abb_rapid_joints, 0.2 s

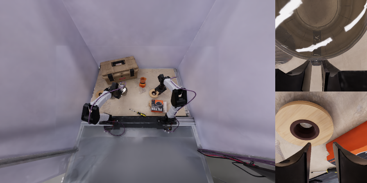R joints 10 103 75 -61 4 61, 306 -227 72, 4 -5 -100, -78 -63 0, 39. L joints -17 75 47 -36 5 12, 256 217 73, 37 -21 -91, -50 -86 0, 15. Camera -162 16 961, 48 -1 -88, 0 -100 1
T_ROB_R: MoveAbsJ [10.2,102.5,75.5,-60.7,3.8,61.2], vmax, fine, tool0;
T_ROB_R: g_MoveTo 39.2;
T_ROB_L: MoveAbsJ [-17.0,75.3,46.7,-36.1,5.4,11.7], vmax, fine, tool0;
T_ROB_L: g_MoveTo 14.9;

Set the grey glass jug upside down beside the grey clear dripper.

T_ROB_R: MoveAbsJ [10.3,103.1,75.5,-61.0,4.1,60.5], vmax, fine, tool0;
T_ROB_R: g_MoveTo 39.4;
T_ROB_L: MoveAbsJ [-16.9,77.1,44.2,-34.3,5.8,12.6], vmax, fine, tool0;
T_ROB_L: g_MoveTo 0.0;
